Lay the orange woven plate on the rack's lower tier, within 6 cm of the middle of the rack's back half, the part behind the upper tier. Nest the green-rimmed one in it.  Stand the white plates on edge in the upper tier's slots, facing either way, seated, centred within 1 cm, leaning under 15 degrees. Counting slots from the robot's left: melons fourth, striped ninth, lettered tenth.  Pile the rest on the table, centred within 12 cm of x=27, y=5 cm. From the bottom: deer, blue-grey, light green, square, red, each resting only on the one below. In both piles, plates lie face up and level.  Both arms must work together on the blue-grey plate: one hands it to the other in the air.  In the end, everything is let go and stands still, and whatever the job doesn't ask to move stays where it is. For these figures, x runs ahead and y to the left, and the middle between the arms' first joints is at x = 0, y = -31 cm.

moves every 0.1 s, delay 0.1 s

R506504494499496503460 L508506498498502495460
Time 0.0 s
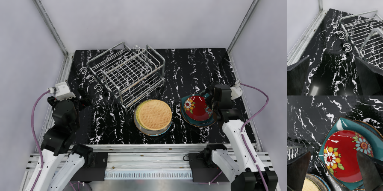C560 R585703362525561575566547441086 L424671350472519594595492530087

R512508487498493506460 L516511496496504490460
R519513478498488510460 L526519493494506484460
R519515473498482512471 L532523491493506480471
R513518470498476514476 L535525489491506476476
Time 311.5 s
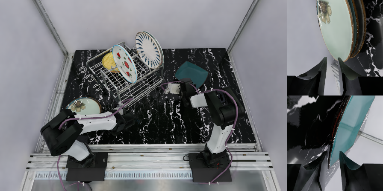C560 R574732400514559579510420559019 L433720340436550558544586474020

L497495494495502503500
L497495495496502503500
L497495495496502503500
L497495495496502503500
L497495495495502503500
L497495495496502503500
L497495495495502503500
L497496495495502503500
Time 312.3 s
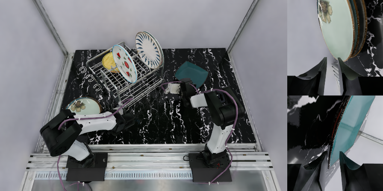C560 R574732400514559579510420559019 L433720339436550558544586475020

L497496495495502503500
L497496494495502503500
L497496494495502503500
L497496495495502503500
L497496494495502504500
L497496494495502504500
L497496494495502504500
L497496495495501503500
L497496495495501503500
L497497495496501503500
L498497496496501502500
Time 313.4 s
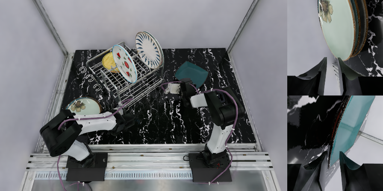C560 R574732400514560579510420559019 L433719339436550558543586474020

L498498496496501502500
L498498496496501502500
L499498496496501502500
R500501499499500500480 L490486494500503500540
R500501499499500500480 L482474492503504498540
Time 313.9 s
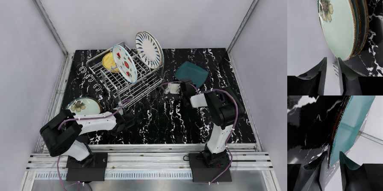C560 R574732400513560579510420559013 L433719339436550558543586474030

R500500499500500500487 L481474492503504498540
R500499500500501500493 L474469493502505501529
R500499500500501500493 L470468494501505505525
R500499500500501500493 L465464495502505506513
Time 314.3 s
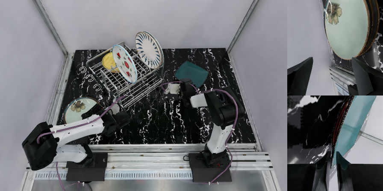C560 R574733400514560579510420559007 L430711339443551564553583481080

R501496500502500500493 L465459498504504504500
R501492500504500499493 L467458501503504505500
R502489500506499499493 L471458504502504506500
R501489500507499499493 L481466507501505506500
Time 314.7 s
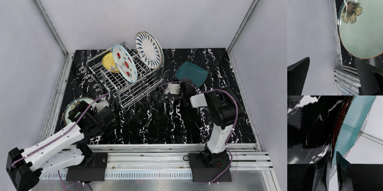C560 R574733400513560579510420559007 L419698337445548569557581489086

R502484500509499498493 L486463510504505504500
R501479501511498498493 L487462512505505502500
R502475502513498498493 L485457513507505499500
R502474503513498498494 L490463513506505498500
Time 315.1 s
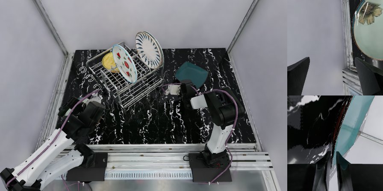C560 R574733399513557581508418557007 L412687338444542571557582496086

R501471504514498498494 L492463515506507497500
R500469505514498498494 L493463517506509498500
R500467505515498498494 L489458517509508496500
R500468505514498499495 L494462516509509496500
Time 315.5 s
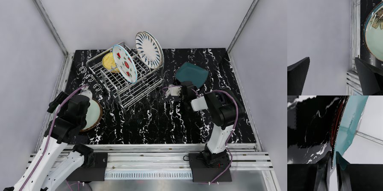C560 R575731399513553584506415553006 L406677339443540572559581502086

R500470505513499499495 L496459519510510497500
R499470506513499500495 L497461520510512497500
R499470507512499501495 L494460519511510497500
R498470507512499501495 L496461520511510498500
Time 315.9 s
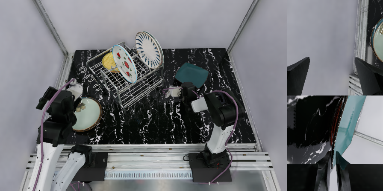C560 R575731398513553584504415553005 L401667340444536574563577510086

R498470508512500501495 L501466521510512499500
R498470508512500501495 L503471522509512500500
R498470508512500501495 L502475520508511500500
R498470507512500501495 L503477519507510501500
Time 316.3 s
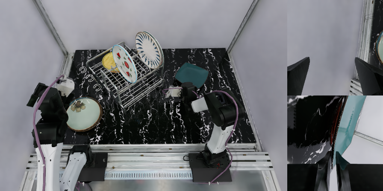C560 R575731398513553584504415553005 L398661341446533577565575513086

R498470508512500501495 L503477517507509501500
R498471507512500501495 L503477517507509502500
R498473507511500502495 L502477515508508502500
R499474507511500502495 L501477515508507502500
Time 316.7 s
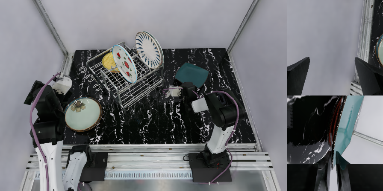C560 R575730398513552585503415552005 L397659342448532579566574513086

R499474507511500502495 L502478515507507502500
R498475507511500501495 L503480514506507502500
R498476507510500501495 L504483514506507503500
R499476507510500501495 L504485512505507503500
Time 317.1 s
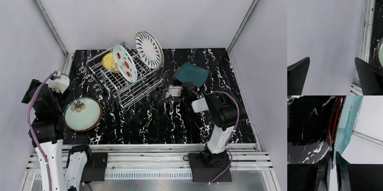C560 R575730398512551585504414551005 L397657343449531580567573515086

R499476507510500501495 L504485512505507503500
R498476507510500501495 L504486511505506503500
R498476507510500502495 L503485511505506504500
R498476507510500502495 L503485511505506504500
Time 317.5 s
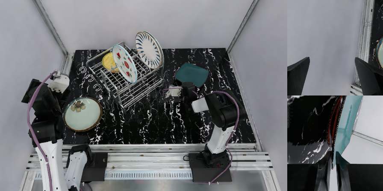C560 R575730398512551585503414551005 L397657343449531580568572514086

R499476507510500502495 L504485511505506504500
R498476507510500502495 L504485511505506503500
R498476507510500502495 L503485511505506503500
R498476507510500502495 L503485511505506503500
R498476507510500502495 L503485511505505504500
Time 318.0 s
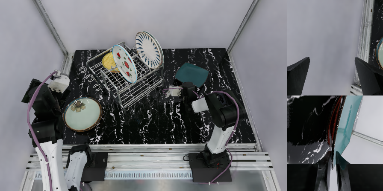C560 R575730398512551585503414551005 L397657343450531581568572514086

R498476507510500502495 L503485511505505504500
R498477507510500501495 L504485511505505504500
R499480507509500501495 L503485511505505504500
R499481508509501501495 L503485511505505504500
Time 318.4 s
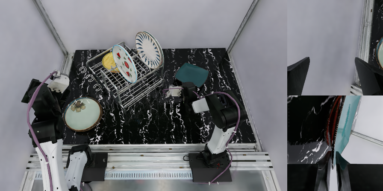C560 R575729398512551585503414551005 L397657343450531581568572514086

R498481508509501502495 L503485510505505504500
R498481508509501502495 L503485510505505504500
R498481508509501502495 L503485510505505503500
R499481508509501502495 L503486510505505503500
R499481508509501502495 L503485510505505504500
R499481508509501502495 L503485511505505504500
R499481509509501502495 L503485510505505504500
R499481509509501502495 L503485510505505504500
R499482508509501502495 L503485511505505504500
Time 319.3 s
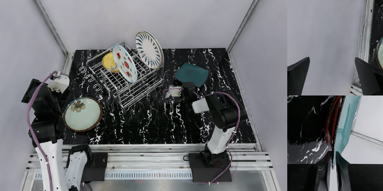C560 R575728398512550586503413550005 L397657343450531581568572514086

R499483507508501502495 L504485511505506504500
R499485507507501502495 L503486511505505504500
R499486506507501501495 L503486510505505504500
R499486506506501501495 L503486510505505504500
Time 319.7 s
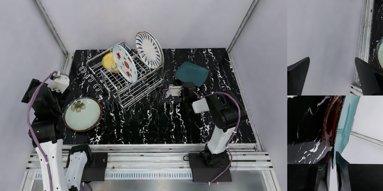C560 R575727398512548587503413548005 L397657343450531581568572514086

R499486506506501501495 L503486510505505503500
R499473504507500501495 L503486510505505503500
R498460501508500502495 L504486511505506504500
R496443493510498502495 L503486510505505504500
R495434487512497502495 L503486510505505504500
R493433476512495502495 L503486510505505504500
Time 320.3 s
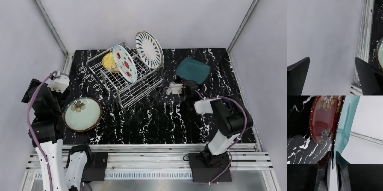C560 R574713397509541591505409541005 L397657343450531581568572514086

R492437468511494501495 L503486510505505504500
R491444461509493501495 L503486510505505504500
R490447458509492500495 L504486510505505504500
R487451456508492500495 L504486510505505504500
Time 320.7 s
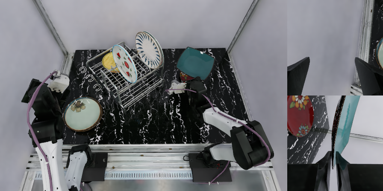C560 R571691386501526596506404526005 L397656343450531581567573514086

R485454455508492499495 L503487509504505503500
R479459454508490498495 L502489508504504503500
R476463454507490496495 L503489508504504502500
R469468456506488495495 L503489508504504502500
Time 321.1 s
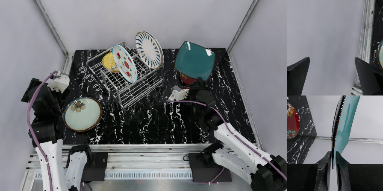C560 R565675372490513599506401514005 L397656344450530581567573514086

R464471459506488494495 L503490508504504502500
R463476468504489493495 L503490508503504502500
R465475475504491494495 L503490508503504502500
R469472480505493495495 L503490508503504502500
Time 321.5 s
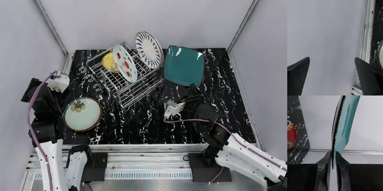C560 R551668357469508595498400508005 L397656344450530581567573514086

R481472488505497498495 L503490508503504502500
R478471489505497499495 L503490508504504502500
R473473488505496499495 L503490508503504502500
R465471485505493499495 L503492506503503502500
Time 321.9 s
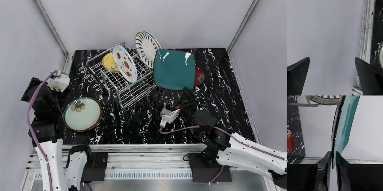C560 R544663351463506593494400504005 L397655345451528582566573514086

R468473488505493501495 L502494504502503501500
R466474489504493502495 L502495503502502501500
R465475489504493502495 L501496503
R460472486504492502495 L501496503
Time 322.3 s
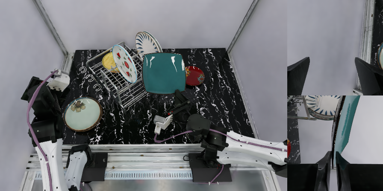C560 R534662346454506588489401501005 L397654345452528583566574514086

R465472488504493504495 L501496502
R463474489503492504495 L501496502
R462477490503492504495 L501496502
R455478489502491503495 L501496502
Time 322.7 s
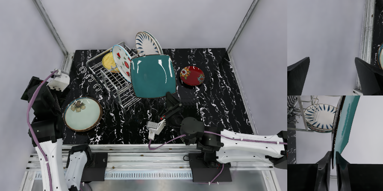C560 R523659342445505583486401498005 L397654345452528583566574514086

R461480490502492503495 L501496502
R458482490502491503495 L501496502
R455484490502490504495 L501496502
R448484490501488504495 L501496502
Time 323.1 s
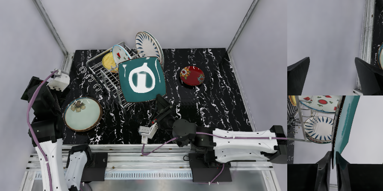C560 R513659339439507579484401496005 L397654345452528583566574514086

R454484491501489504495 L501496502
R453486491501488504495 L501497502
R452487492501488505495 L501497502
R446489492500487505495
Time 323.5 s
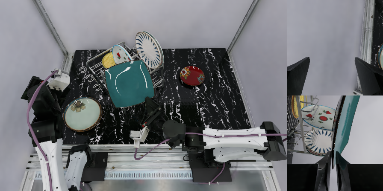C560 R503660336433509574481402494005 L397654346452527584566574514086

R454488493500489505495
R453490494500488505495
R452491496499488506495
R446492497499488507495
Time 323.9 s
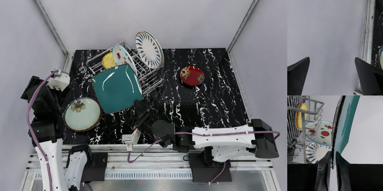C560 R490664335426513566478403494005 L397653346452526584566574514086

R454490498499490507495
R455493500499490507495
R456494504498490508495
R451494507498489509495
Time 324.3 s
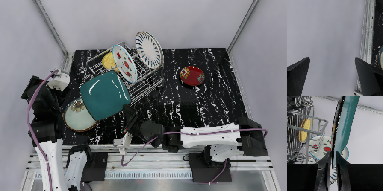C560 R480669333421517558475403494005 L397653346452526584566574515086

R458491507498491509495
R459494508498491509495
R458495508497491509495
R453496511497490510495
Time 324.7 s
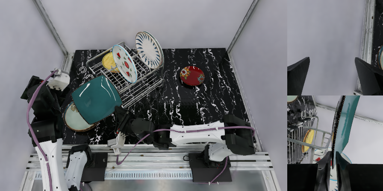C560 R469677334416522550472404495005 L397653346452526584566574514086

R460493511498492510495
R461496511497491510495
R461498512497491510495
R455499515496490510495
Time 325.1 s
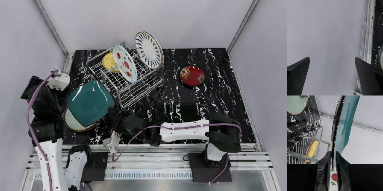C560 R460685337414527543469405497005 L397653346452526584566574514086

R461493513497492511495
R463496513497492510495
R464498513496491511495
R459501516496490511495
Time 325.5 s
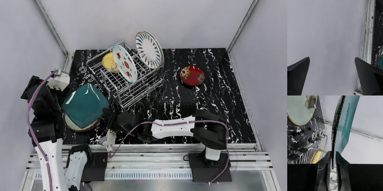C560 R453693339412531536466406498005 L397653346452526584566574514086

R464497515496492511495
R466501515496492510495
R467500514496492510495
R466498514496491511495
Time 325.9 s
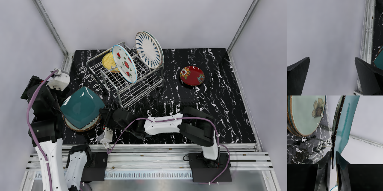C560 R446702343411535529464407501005 L397653346452526584566574514086

R468497513497492511495
R472494512497493511495
R474490510498494511495
R476485509499495511495
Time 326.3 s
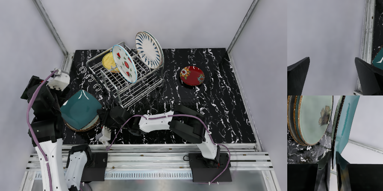C560 R442710346410538523462408503005 L397653346452526584566574514086

R477482509499495512495
R479481509499496512495
R480482510499496511495
R481484510500497511495
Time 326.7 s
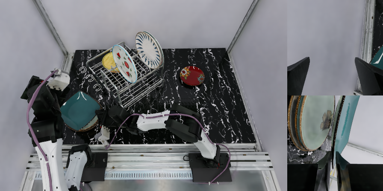C560 R439712346409538520462407503005 L397653346452526584566574514086

R481485510500497510495
R482484509500497510495
R484481508500497510495
R485478507500498511495
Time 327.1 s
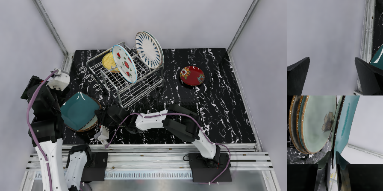C560 R438714347409538518462408504005 L397653346452526584566574514086

R486477507500498511495
R486477507501498511495
R486477507501498511495
R486477508501498511495
R486477508501499511495
R486477508501499511495
R486477508501499511495
R486477508501499511495
R486477508501499511495
R488478507501499510495
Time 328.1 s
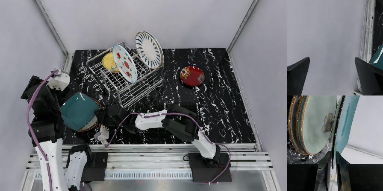C560 R437713347409537518463407504005 L397653346452526584566574514086

R492481505501499508495
R495486502500499506495
R497492500500499504495
R498495499
